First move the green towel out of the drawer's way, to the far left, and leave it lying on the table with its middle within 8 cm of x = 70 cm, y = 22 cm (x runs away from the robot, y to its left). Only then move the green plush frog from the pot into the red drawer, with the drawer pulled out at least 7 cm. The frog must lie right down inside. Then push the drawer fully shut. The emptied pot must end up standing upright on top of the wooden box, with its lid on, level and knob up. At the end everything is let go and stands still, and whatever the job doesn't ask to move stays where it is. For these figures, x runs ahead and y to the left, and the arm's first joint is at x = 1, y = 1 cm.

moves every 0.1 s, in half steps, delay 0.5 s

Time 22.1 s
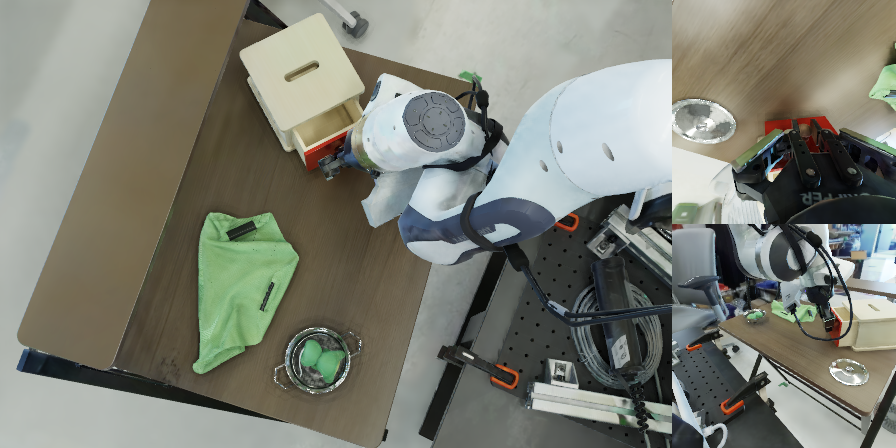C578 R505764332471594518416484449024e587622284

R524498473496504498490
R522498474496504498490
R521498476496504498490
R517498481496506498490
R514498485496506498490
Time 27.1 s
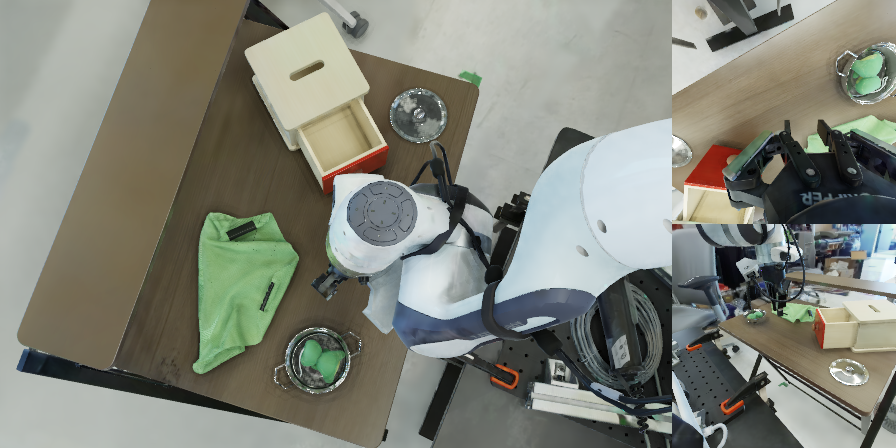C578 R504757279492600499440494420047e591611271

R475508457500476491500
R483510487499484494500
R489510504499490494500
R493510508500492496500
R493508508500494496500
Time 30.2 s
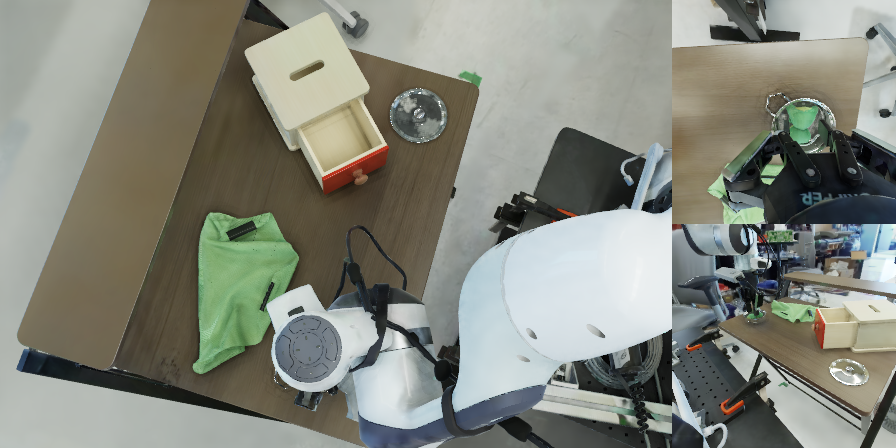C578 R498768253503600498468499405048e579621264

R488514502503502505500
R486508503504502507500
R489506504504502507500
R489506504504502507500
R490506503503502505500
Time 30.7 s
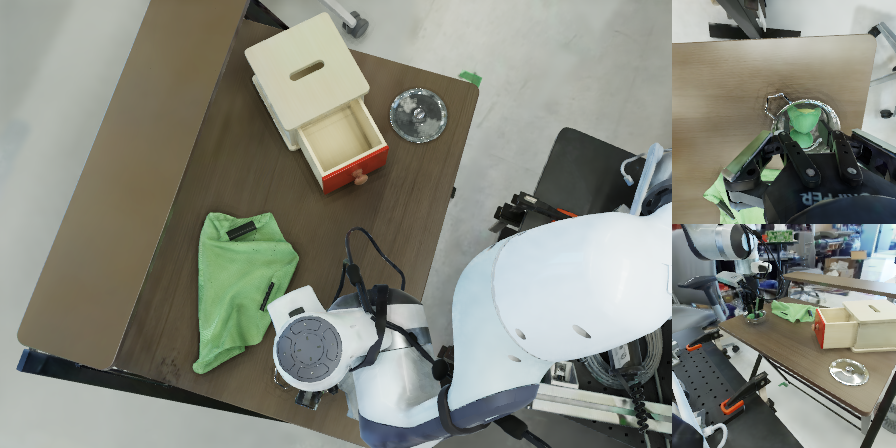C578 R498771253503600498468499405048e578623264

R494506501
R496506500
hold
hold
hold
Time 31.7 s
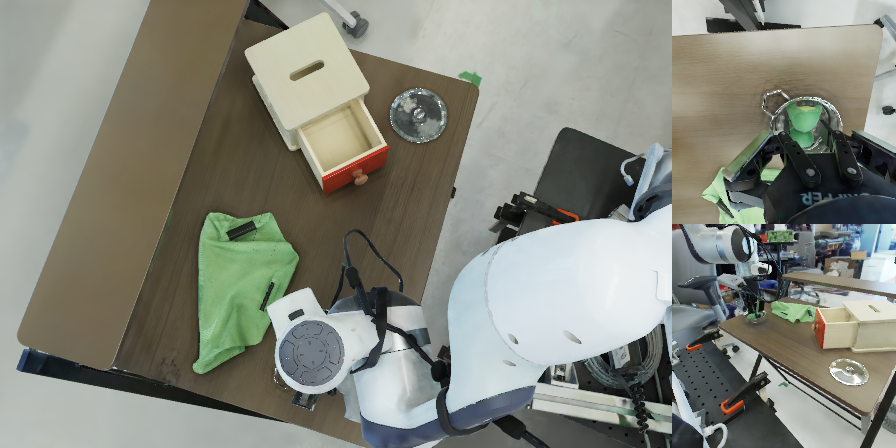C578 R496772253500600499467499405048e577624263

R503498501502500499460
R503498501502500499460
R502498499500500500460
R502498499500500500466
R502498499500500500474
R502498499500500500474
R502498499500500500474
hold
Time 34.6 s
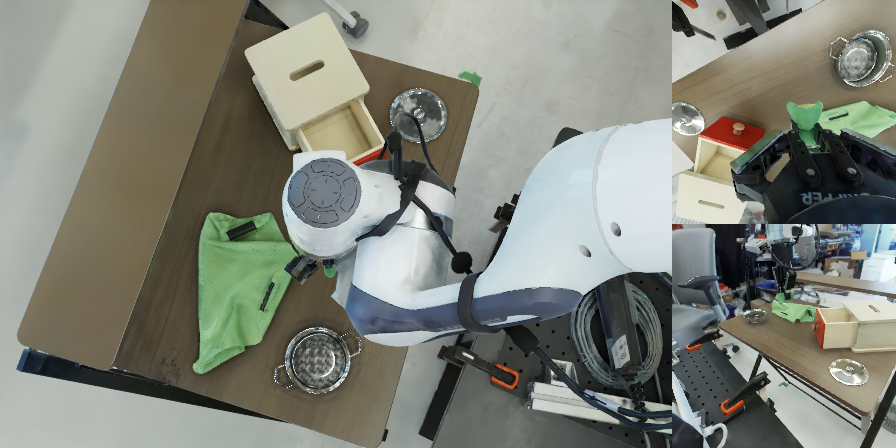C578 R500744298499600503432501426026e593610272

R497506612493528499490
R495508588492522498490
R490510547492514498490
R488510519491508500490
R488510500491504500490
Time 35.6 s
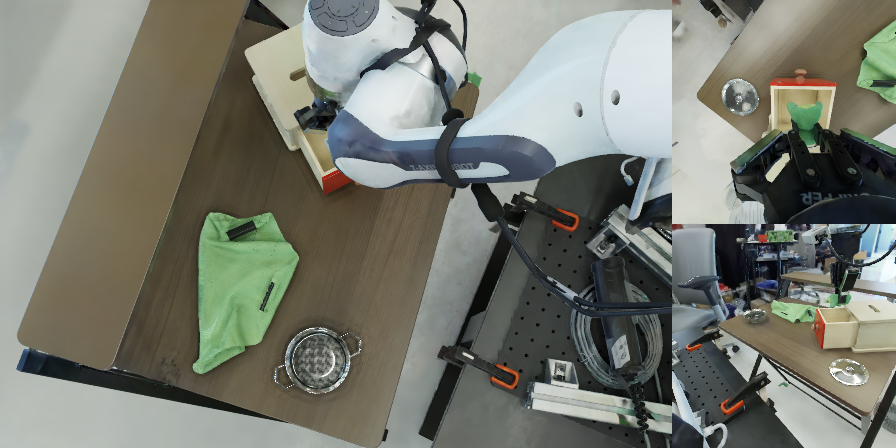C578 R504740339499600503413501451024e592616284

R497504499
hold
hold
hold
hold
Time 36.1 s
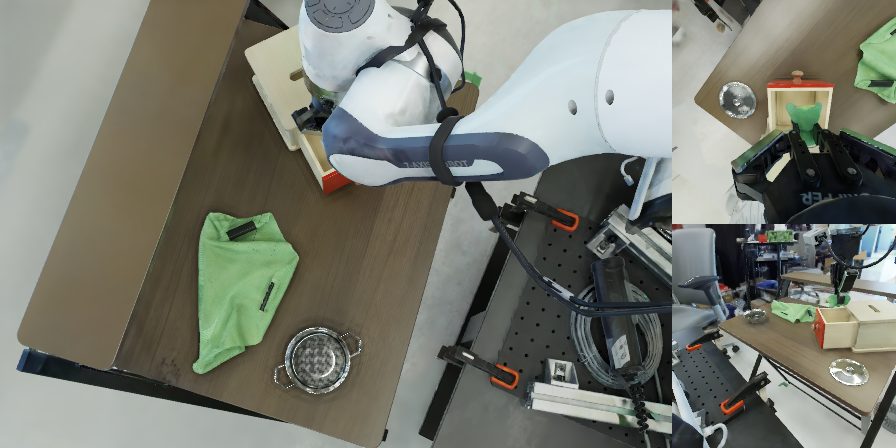C578 R503741338500600501412500453024e592617284

hold
hold
hold
hold
R502516496
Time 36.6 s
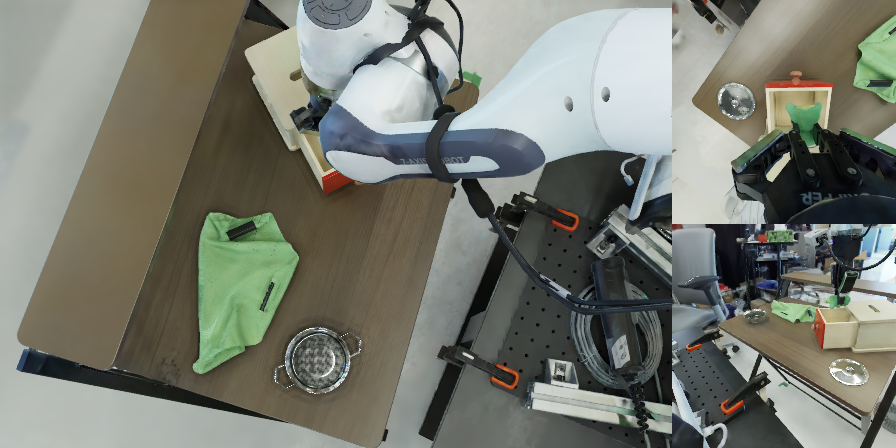C578 R503742339500600500412500453024e591617285

R503532494500502500490
R503558494
R502574496
R497564499
R495560503
R494552506505502504490
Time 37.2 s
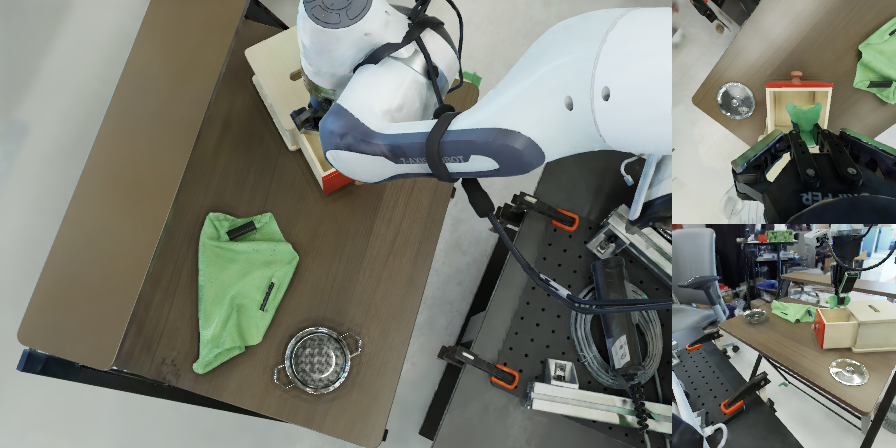C578 R503742338500600499412500453024e591618285

R492546507505502504490
R492540507505502504490
R492528509505502504490
R492524509505502504490
R490522510505502504490
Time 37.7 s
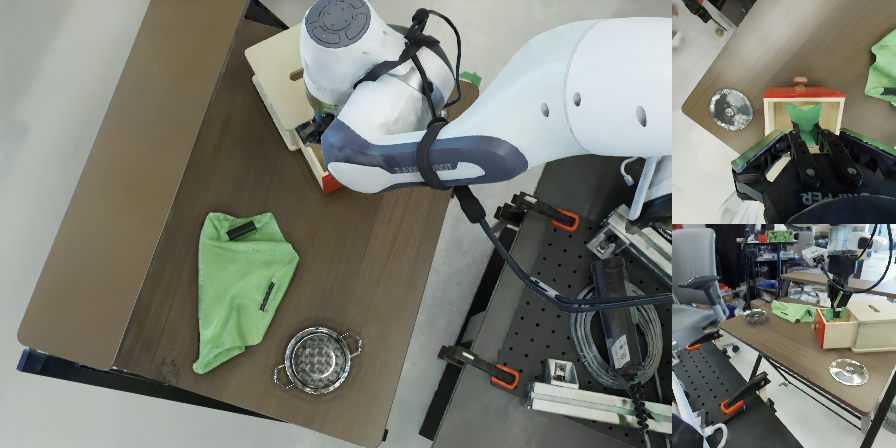C578 R504754337502600498412500453024e588622287

R491522512505502504490
R491524512505502504490
R493526511504502502490
R493524511505502501490
R490518510506502503490
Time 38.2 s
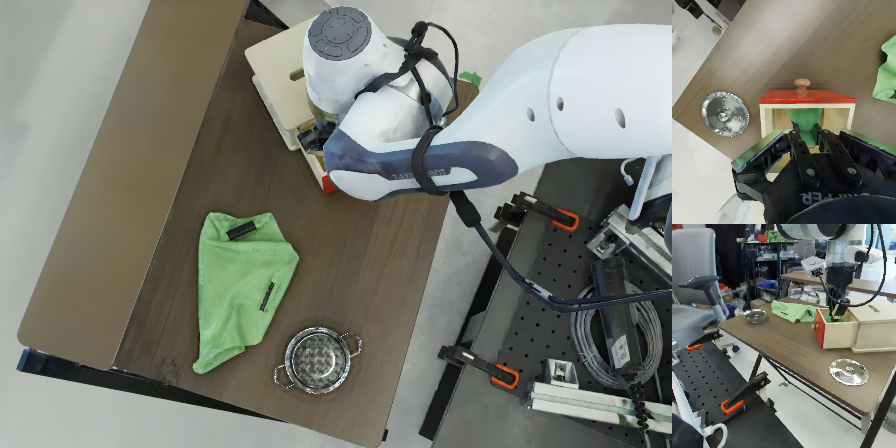C578 R504759336501600498412500453024e587625288

R491512512506502503490
R493508511506502503490
R493506511506502503490
R493506511506502503490
R493506511506502503490
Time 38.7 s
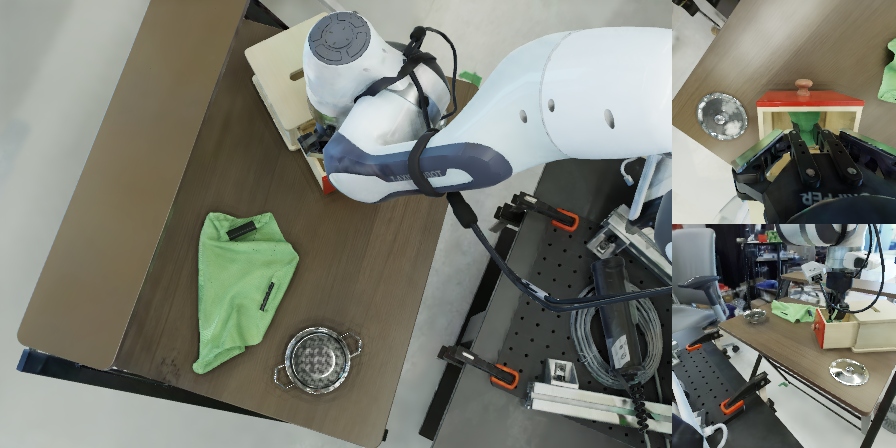C578 R504762336501600497412500453024e586627289

R495506507
R498504504
hold
hold
hold
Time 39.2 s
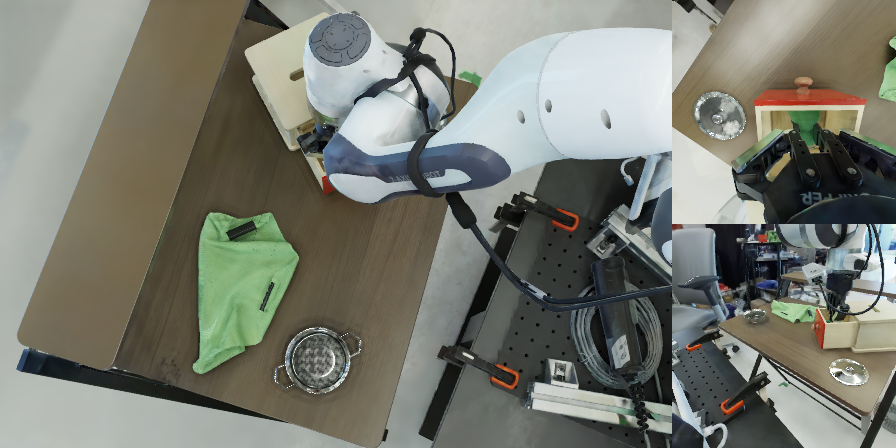C578 R504763337500600498412499453024e586628289

hold
hold
hold
hold
hold
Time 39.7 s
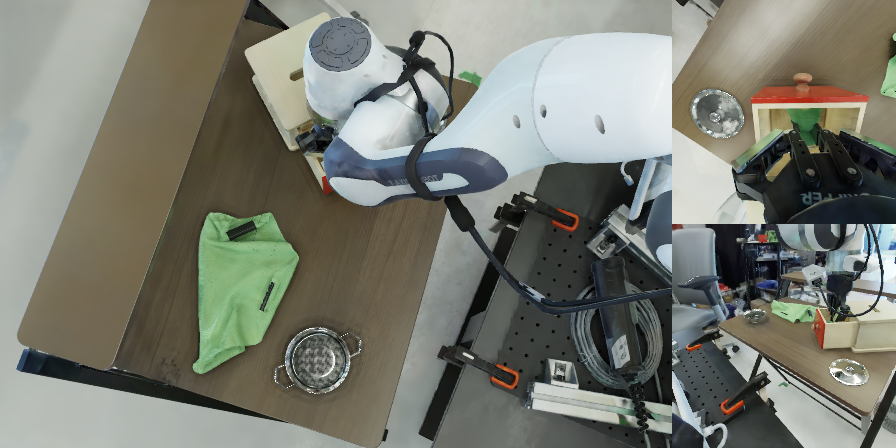C578 R503763338499600500412499453024e585628289

R502498499499500498516
R502498499499500498516
R502498499499500498516
R502498499499500498508
hold
R504502495
R504502495
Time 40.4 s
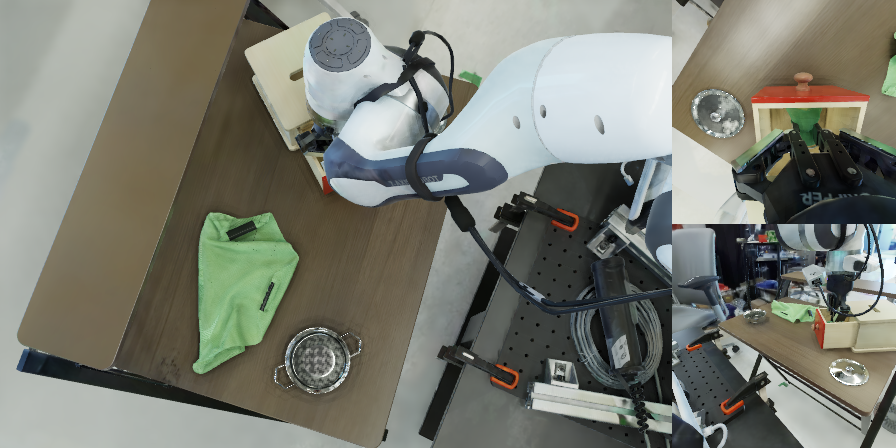C578 R503763338500600500411500454031e585628288

R502502496
hold
hold
hold
R501482497
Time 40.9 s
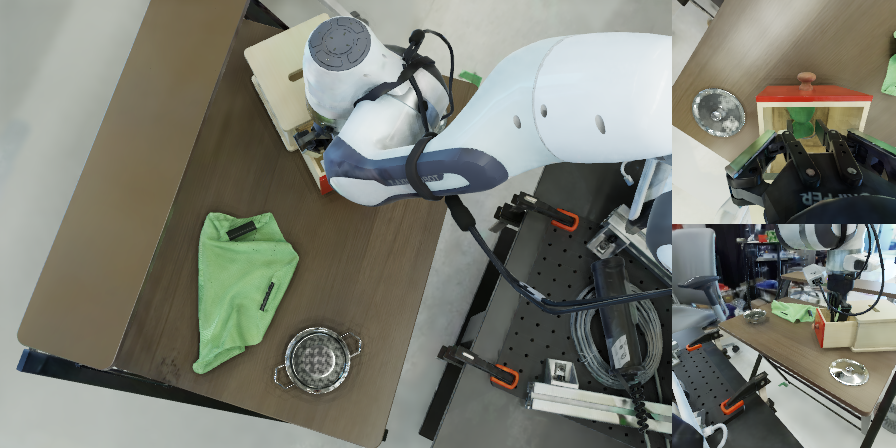C578 R503763338500600500411500454039e585628288

R500462500
R499424498
R499388498
R512392472504500507489
R528410445507500512489
R543442430507500512492
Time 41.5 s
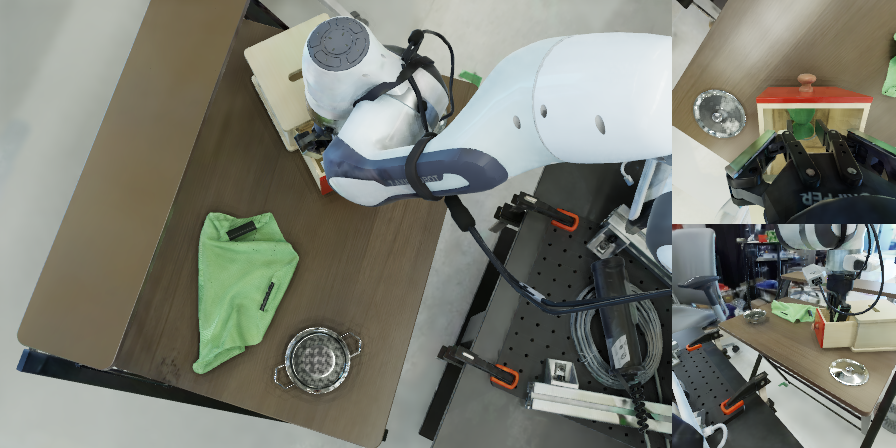C578 R503763338501600500411501454039e586626288

R553470415509500516484
R560484411510500517483
R558488416511500519486
R556508424510500517486
R551526432510502517489
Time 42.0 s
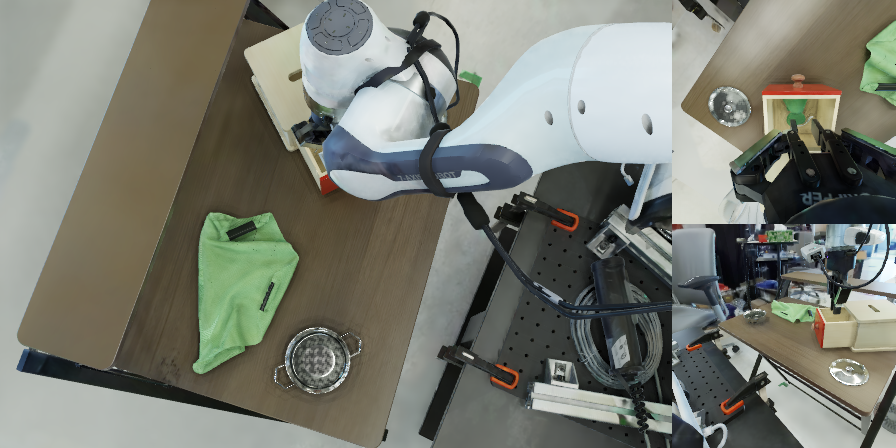C578 R504748334498600502411499453028e590618284

R545538442509502516491
R533556465509502511500
R520566486507502508500
R506574506504500507500
R482558540504500507500
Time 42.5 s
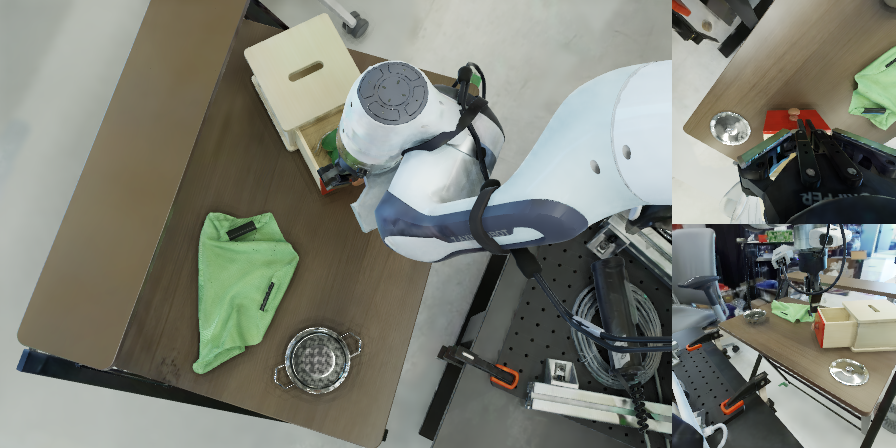C578 R512751318490599506412494453000e594610277

R463538569504500507500
R460516567504500507500
R452504581504498507500
R451502583503496505500
R459500565
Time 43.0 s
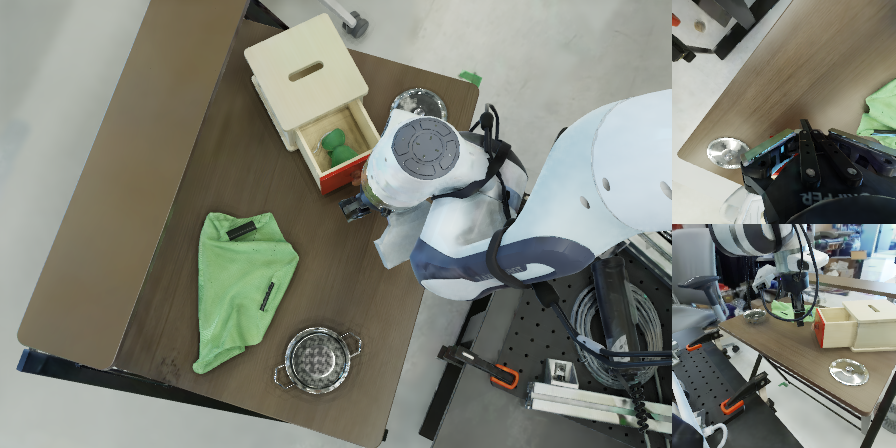C578 R516763314488599508412493453000e592613277

R459502565
R459502562
R458502560
R467502547
R468502541
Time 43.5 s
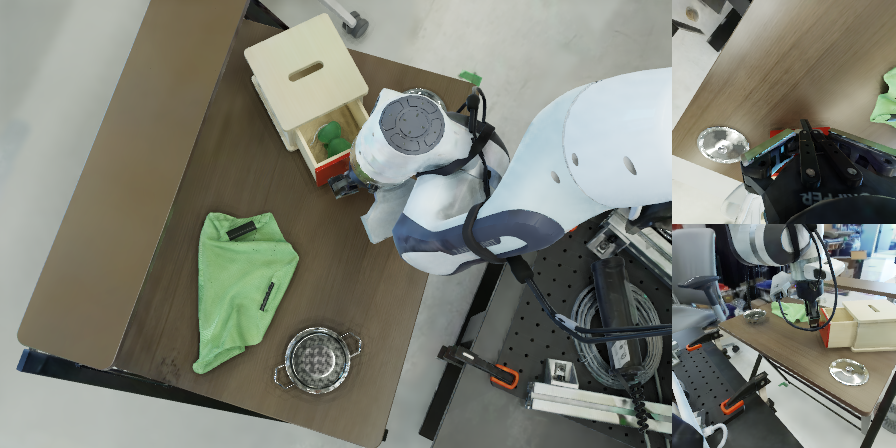C578 R510764326486599510411492455000e589618282

R472502536
R473502534
R475502533
R480502525
R481502523
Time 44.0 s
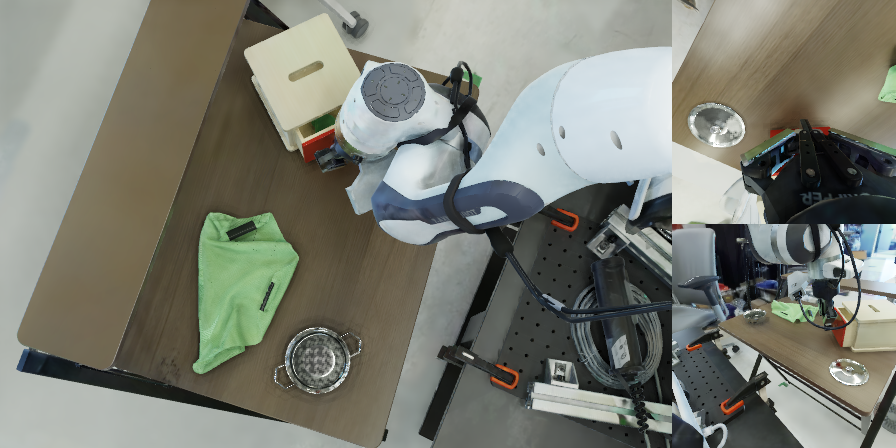C578 R506764335487599510411492455000e587623286

R481500523
R481500523
R480498525
R482500522
R485500518
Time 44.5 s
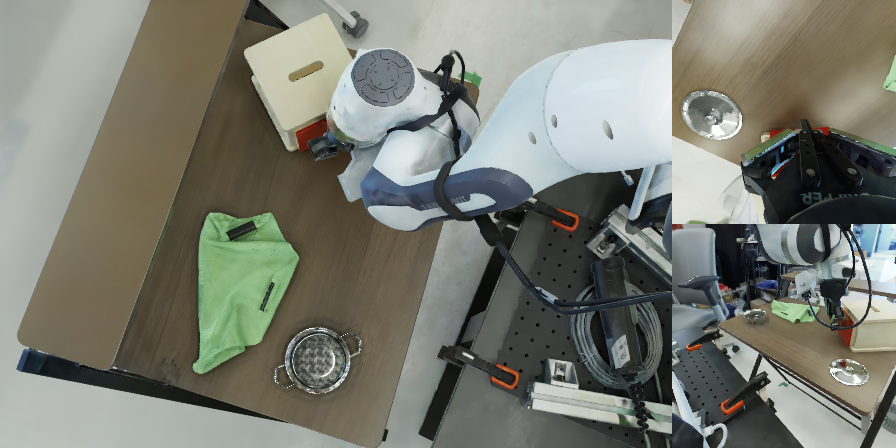C578 R503765339487599510411493455000e587625288

R486500512
R489500509
R491498508
R492498507
R494498506
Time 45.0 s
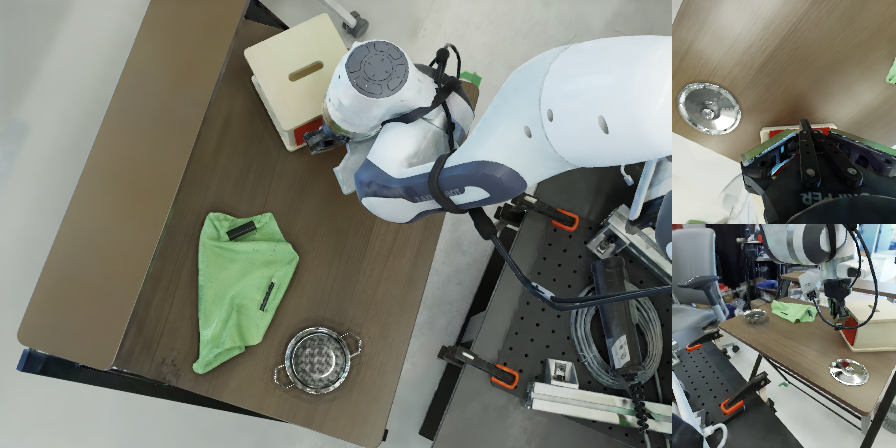C578 R502765341487599510411493455000e586627289

R495498503
hold
hold
hold
hold
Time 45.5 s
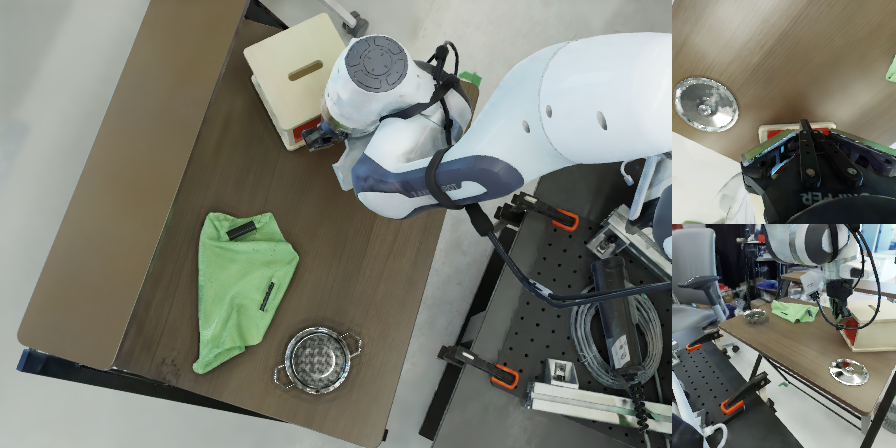C578 R501765342485598509412492453000e586627290

hold
R505486485495496499500
R510470473487494498500
R512458433484484496514
R517448401485476495500
R513456366491468492505
R513468341495464491495
R516480330501464490500
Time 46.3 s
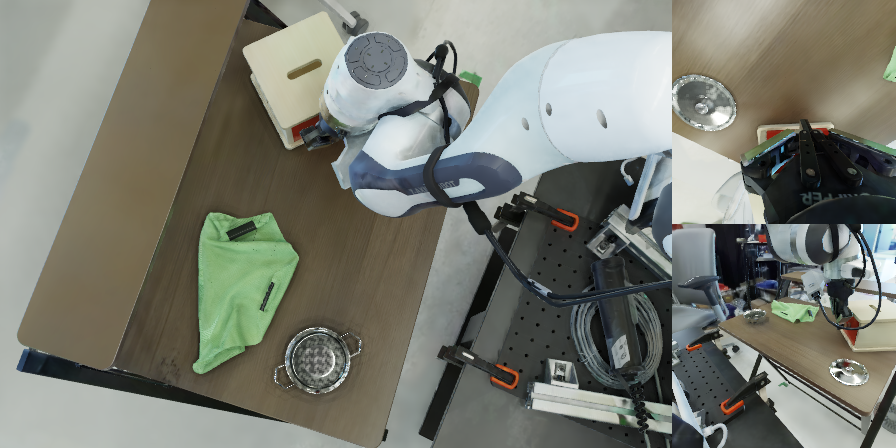C578 R500764341485599507413490452000e587627290

R518486333506462490505
R521488339507462489509
R520488346508462491509
R519486351508462491508
R518486354509462492505
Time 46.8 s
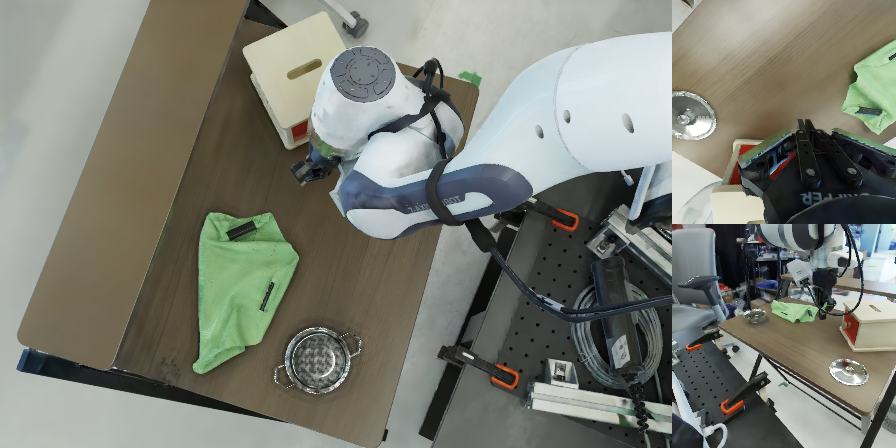C578 R496759319487599497423488438008e588622286

R516486355509464492508
R516488355508464491505
R516488355508464491508
R514488359509464492505
R512488364509466492507
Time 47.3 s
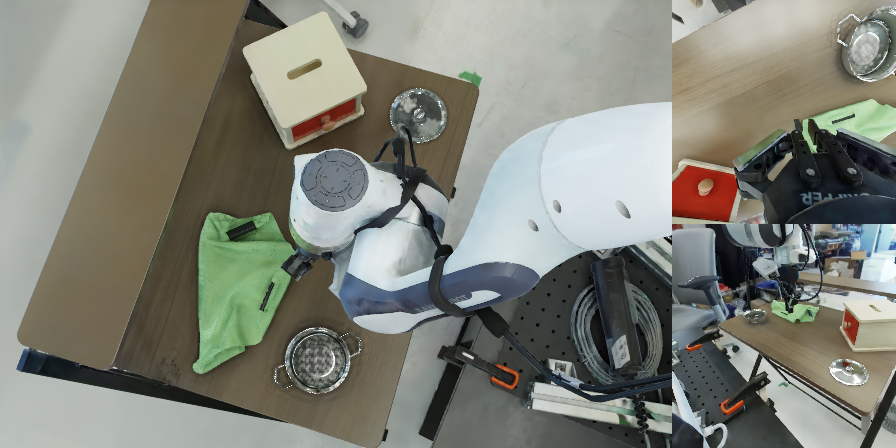C578 R494759288492600496441491420022e585618275

R508488369511468491500
R506488398510474494505
R503490420510480494500
R503496461510488497500
R504500491508496498500
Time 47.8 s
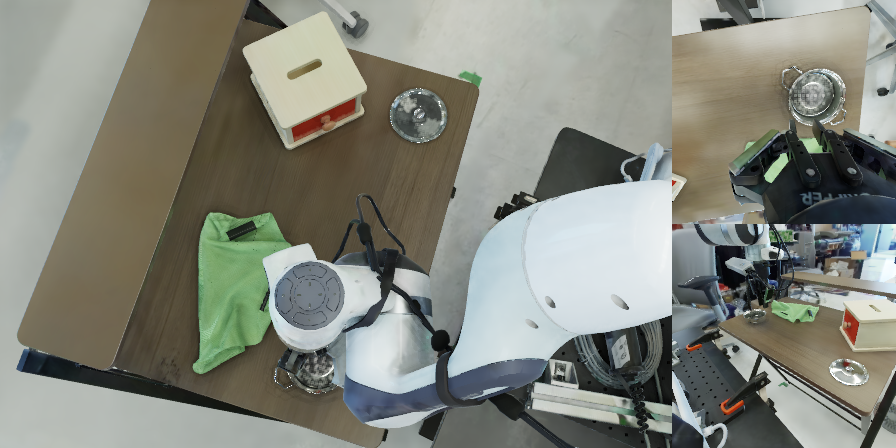C578 R492759257496600495463494407032e583617265

R507502508506500499500
R507504512506502499500
R507504512506502499500
R508504509506502499500
R507504508506502499500
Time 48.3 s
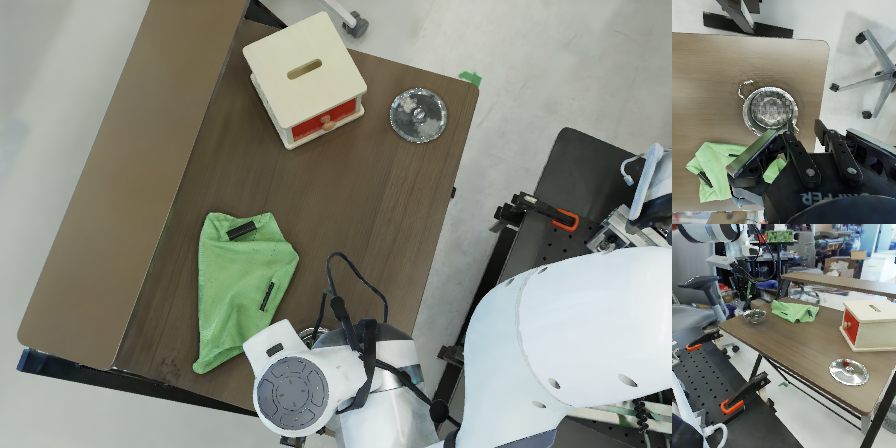C578 R492757240499600497477497403037e581617258

R505502504
R504500502
hold
hold
hold
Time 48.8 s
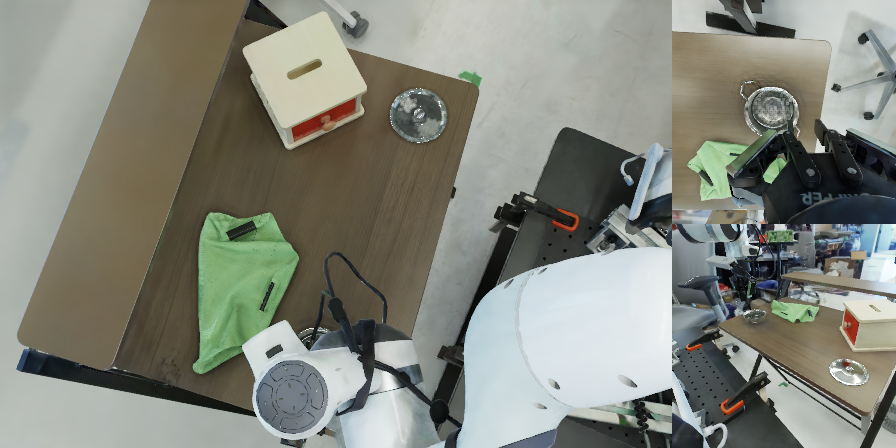C578 R492758242500600499477499403037e581617258

hold
hold
hold
hold
R501516502
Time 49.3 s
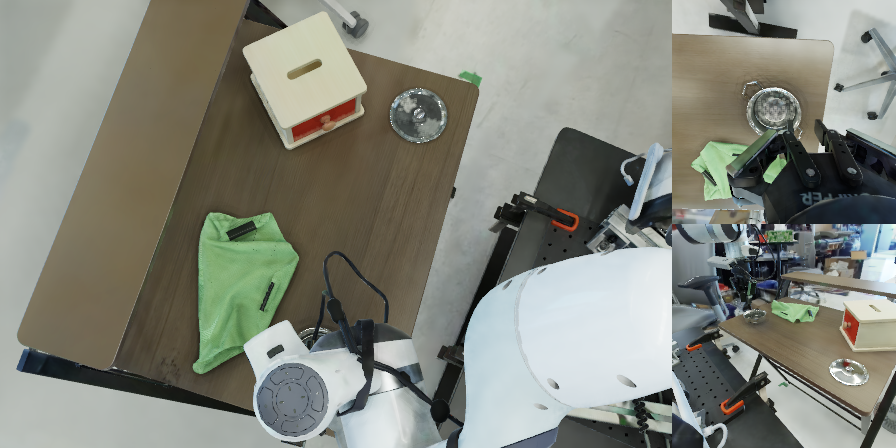C578 R492758242500600500476500403037e581617258

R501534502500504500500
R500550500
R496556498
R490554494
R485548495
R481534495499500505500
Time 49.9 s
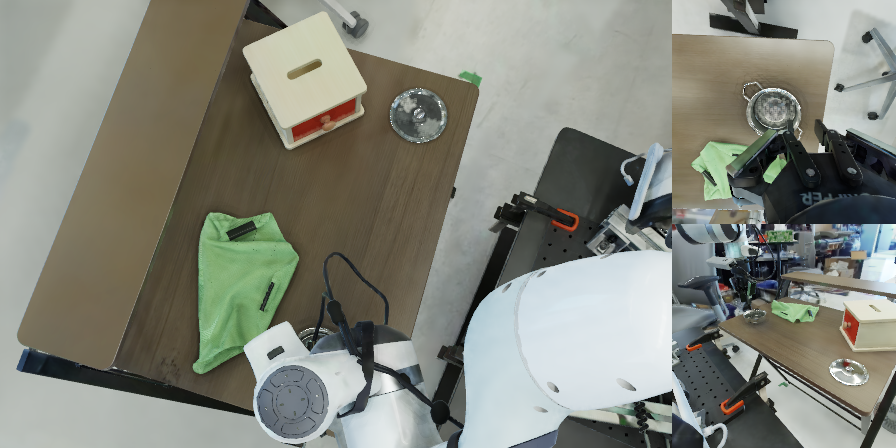C578 R493759242501600500476500403037e580618258

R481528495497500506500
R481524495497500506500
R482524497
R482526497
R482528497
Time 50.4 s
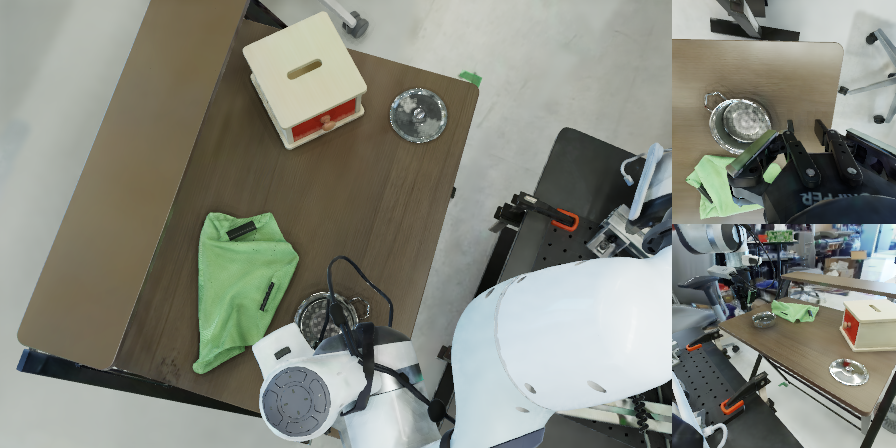C578 R495767242503600501475501403037e578621257

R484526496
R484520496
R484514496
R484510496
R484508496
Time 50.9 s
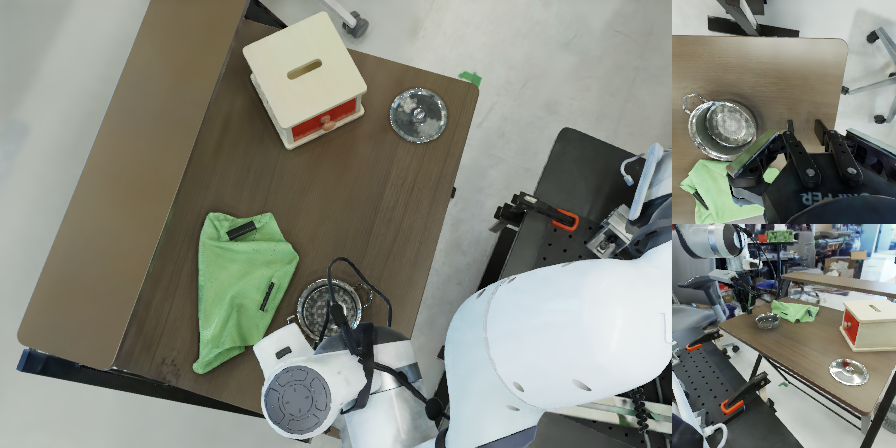C578 R495770242502600500475501403037e576624257

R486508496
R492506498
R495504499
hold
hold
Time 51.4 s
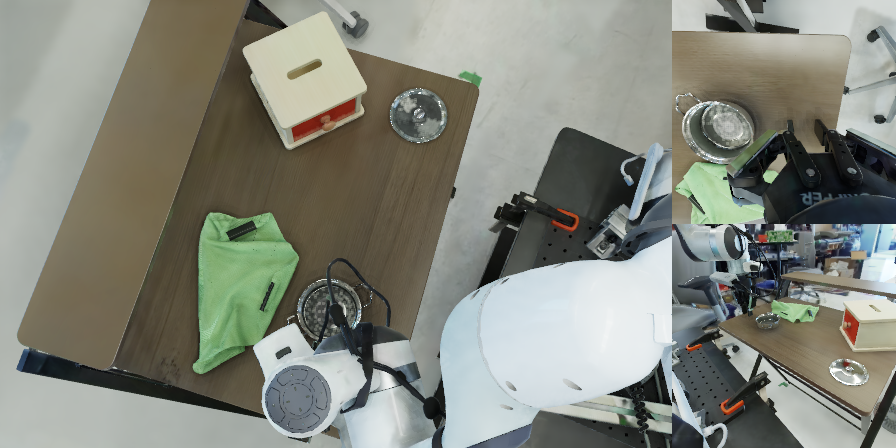C578 R494771242501600500475500403037e575625257

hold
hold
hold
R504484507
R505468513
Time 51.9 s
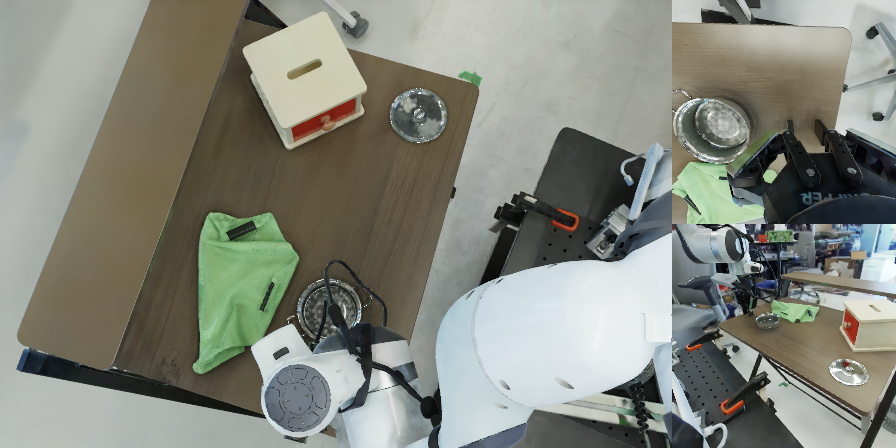C578 R492772242500600499475499403037e575626258

R510446538
R520426563
R531438586501502497500
R544456590
R550474580498498492500
R548486551498496492500
R539502528496496493500
R534512511497496495500
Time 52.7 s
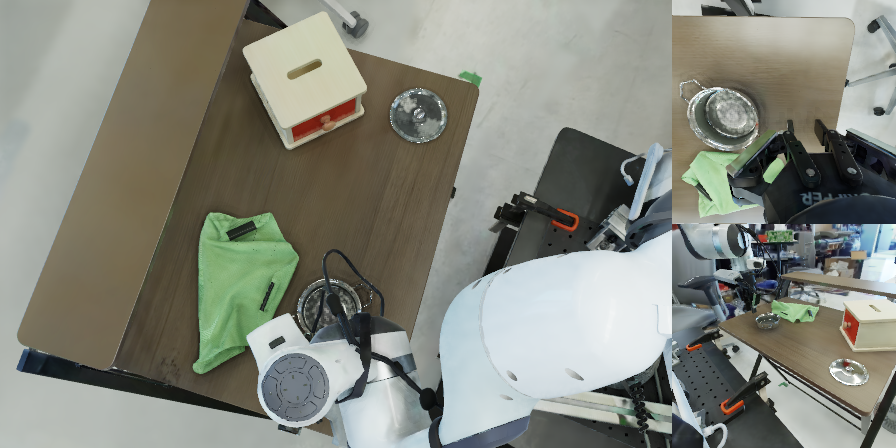C578 R490767249497600501472500404037e577624260

R528518505497496495500
R524522505496496498500
R518524503496496498500
R514522501497494499500
R512522500497494499500
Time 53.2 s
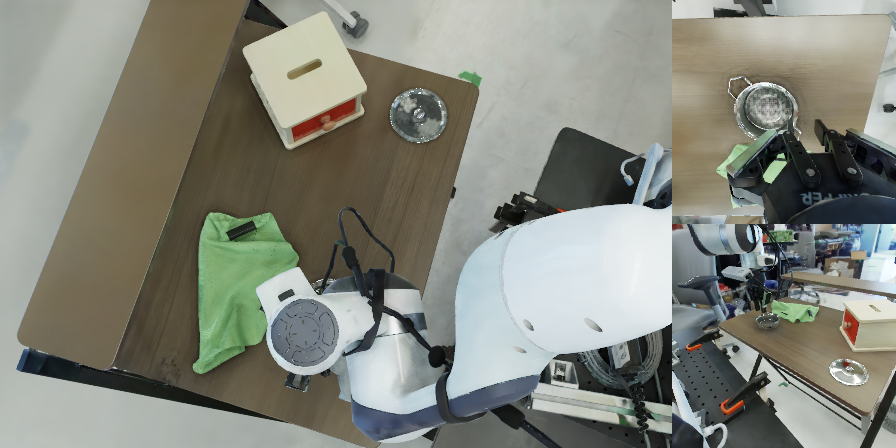C578 R494766260498600501471501404037e579621264

R509520500497494499500
R507520501497494499500
R504514500497494499500
R503508501
R501504502
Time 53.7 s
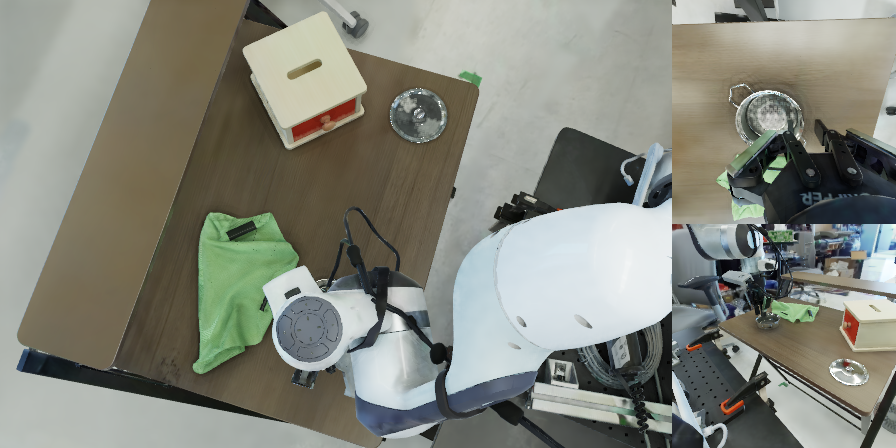C578 R496770261500600501470501405037e578623265

hold
hold
hold
hold
hold
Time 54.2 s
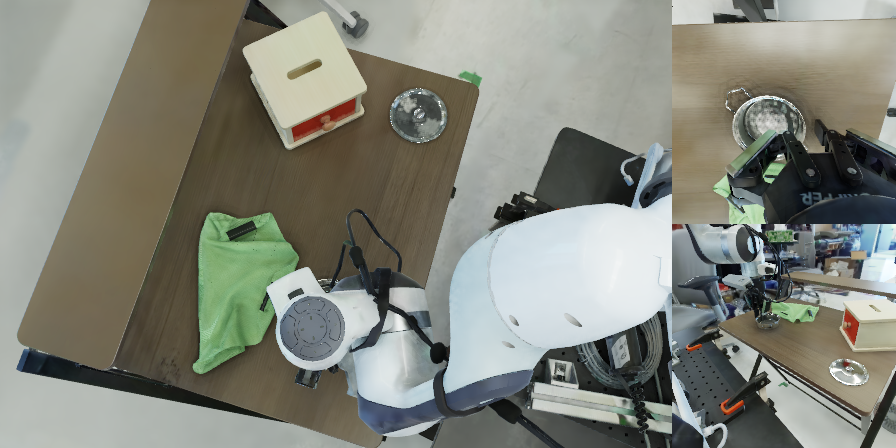C578 R497772261500600500470500404037e577624265

hold
hold
hold
hold
hold
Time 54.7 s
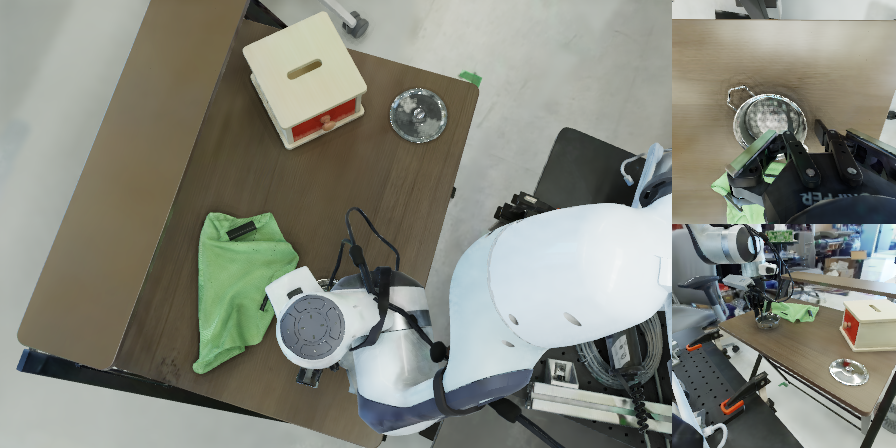C578 R497772261500600500473500404037e577624265

hold
hold
R501500497500500500463
R501500497500500500463
R501500497500500500466
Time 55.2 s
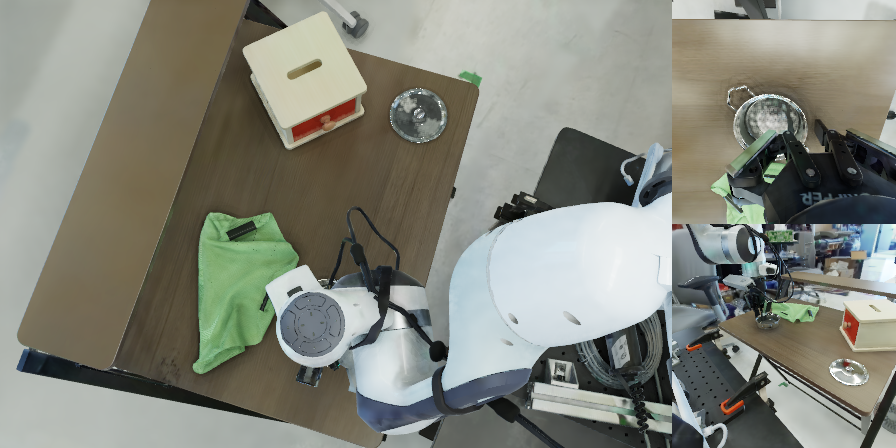C578 R497772261500600500473500404037e577624265

R501500497500500500477
R501500497500500500487
R501500497500500500493
R502500499500500500493
R502500499500500500493
hold
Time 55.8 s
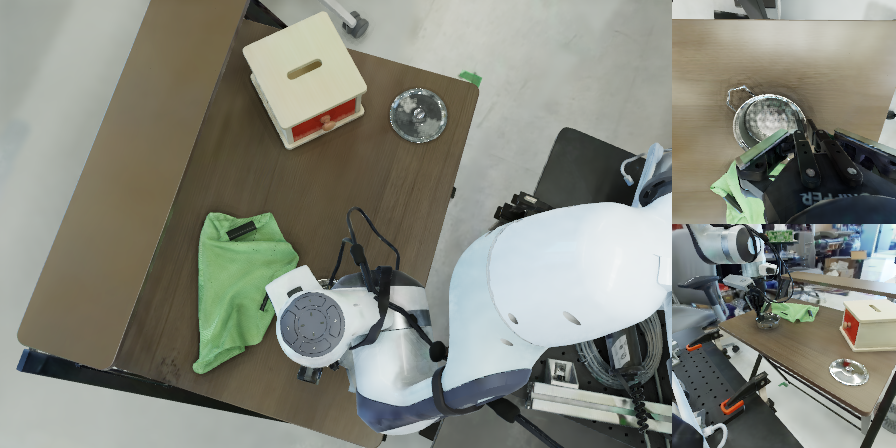C578 R496772261500600500473500404008e578624265

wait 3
R502478499
R502458499
R501418513
R503382530
R507368572
R510368607
R515392616
R516418608
R514436593
